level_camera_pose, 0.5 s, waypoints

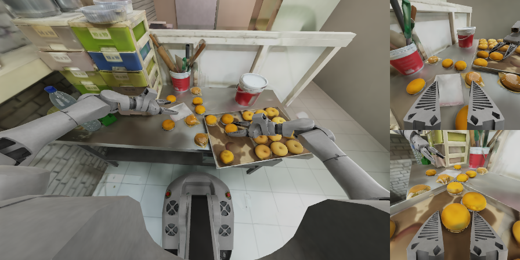R 250 582 436, -67 59 44, 55 0 83, 96. L -147 499 549, 67 56 49, 53 10 -84, 99. Base. Head 0 54. Camera 613, 0 81 59, 100 0 0
R563645359433559544555500583096 L463625387567556549553510416099 B500500500 E500500

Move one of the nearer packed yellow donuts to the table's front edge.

R573632353433559545555499583097 L463625387567556549553510416100
